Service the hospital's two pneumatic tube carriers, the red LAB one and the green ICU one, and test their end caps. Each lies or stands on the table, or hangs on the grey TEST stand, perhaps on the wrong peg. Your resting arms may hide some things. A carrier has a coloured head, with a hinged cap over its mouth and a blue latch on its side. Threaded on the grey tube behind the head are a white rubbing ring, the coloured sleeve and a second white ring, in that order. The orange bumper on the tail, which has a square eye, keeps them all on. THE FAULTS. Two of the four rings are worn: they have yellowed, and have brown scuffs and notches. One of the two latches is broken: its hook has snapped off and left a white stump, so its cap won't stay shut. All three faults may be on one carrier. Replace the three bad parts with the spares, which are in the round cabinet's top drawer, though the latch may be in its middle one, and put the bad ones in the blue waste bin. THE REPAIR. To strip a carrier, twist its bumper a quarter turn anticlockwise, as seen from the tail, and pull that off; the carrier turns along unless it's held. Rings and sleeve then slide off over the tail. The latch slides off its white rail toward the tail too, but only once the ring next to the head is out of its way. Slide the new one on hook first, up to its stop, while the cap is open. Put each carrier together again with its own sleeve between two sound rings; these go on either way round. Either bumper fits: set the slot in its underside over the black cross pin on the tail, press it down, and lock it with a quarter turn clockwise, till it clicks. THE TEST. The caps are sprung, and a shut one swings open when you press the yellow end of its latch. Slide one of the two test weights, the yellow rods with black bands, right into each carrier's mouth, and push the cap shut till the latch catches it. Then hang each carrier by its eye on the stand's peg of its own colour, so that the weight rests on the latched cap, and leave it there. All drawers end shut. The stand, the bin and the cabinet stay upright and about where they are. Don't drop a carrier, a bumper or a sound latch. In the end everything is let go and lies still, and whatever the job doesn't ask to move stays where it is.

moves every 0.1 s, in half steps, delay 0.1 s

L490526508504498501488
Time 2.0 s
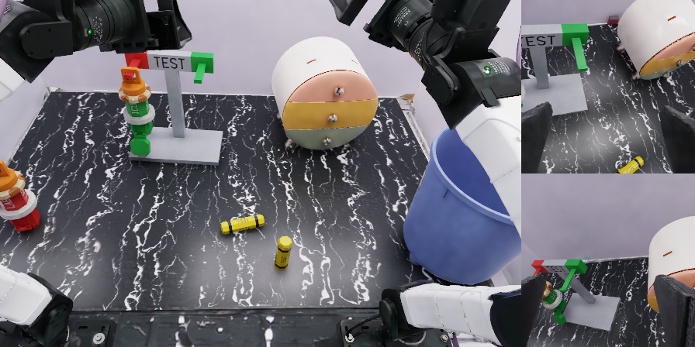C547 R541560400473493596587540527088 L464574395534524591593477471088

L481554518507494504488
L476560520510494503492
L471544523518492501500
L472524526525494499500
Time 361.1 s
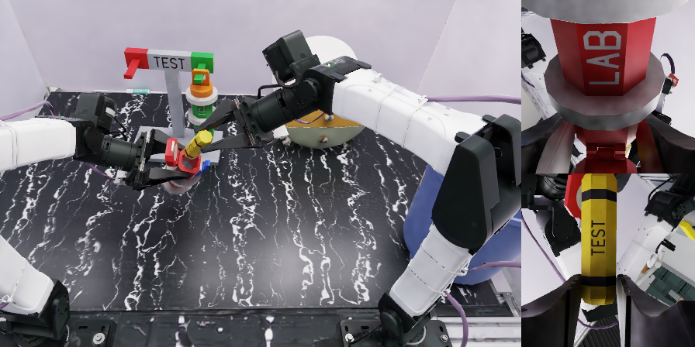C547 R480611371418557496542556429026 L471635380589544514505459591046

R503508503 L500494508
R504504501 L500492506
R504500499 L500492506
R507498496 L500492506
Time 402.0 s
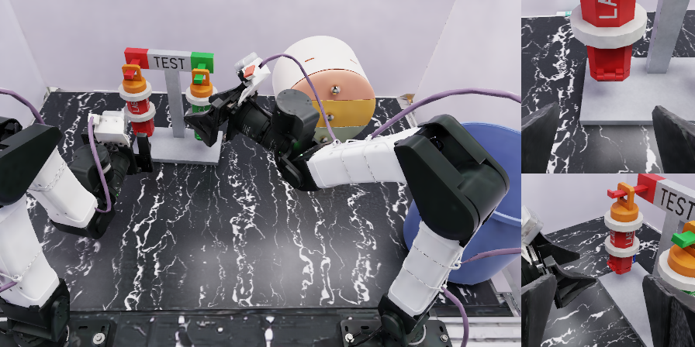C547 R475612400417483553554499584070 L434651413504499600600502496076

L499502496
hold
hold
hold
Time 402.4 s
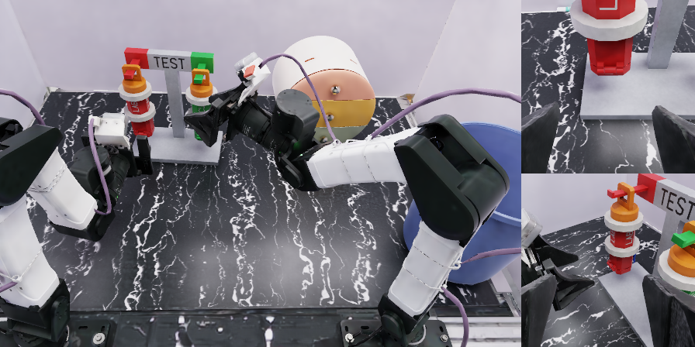C547 R475612400417483553554499584070 L434651412503499600600502497076

hold
hold
hold
hold
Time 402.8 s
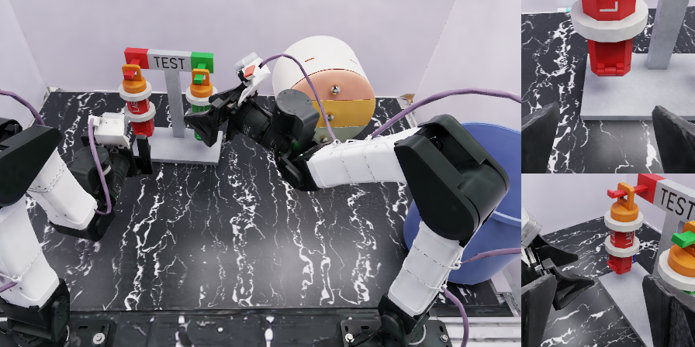C547 R475612400417483553554499584070 L434651412503499600600502497076

hold
hold
hold
hold
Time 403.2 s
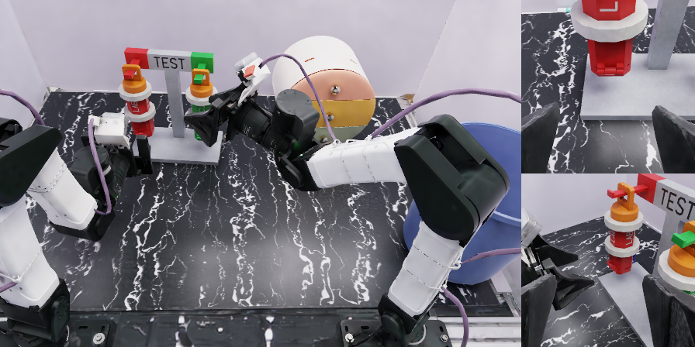C547 R475612400417483553554499584070 L434651412503499600600502497076

hold
hold
hold
hold
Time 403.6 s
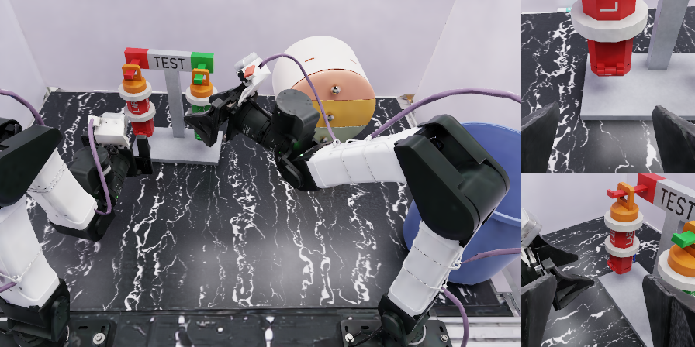C547 R475612400417483553554499584070 L434651412503499600600502497076

done
